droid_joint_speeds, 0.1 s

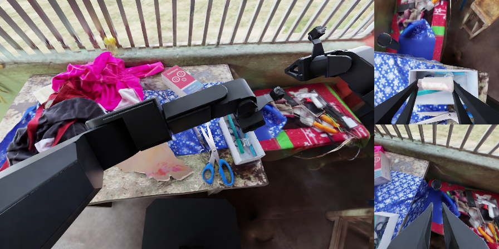R joints -37 52 39 -85 -61 3 47, 655 -339 353, 65 26 -71, 37 -93 0, 18. L joints 45 1 -71 82 43 -5 -70, 487 -183 285, 12 -47 -88, -97 -25 0, 63. Torso joints 0. Base. Camera 220 23 718, 50 0 -86, 0 -100 0

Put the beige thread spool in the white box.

[0.00, 0.00, 0.00, 0.00, 0.00, 0.00, 0.00, 0.81, 0.00, 0.00, -0.09, -0.19, -0.11, -0.09, 0.25, 0.47, 0.000, 0.000, 0.000, 0.00]
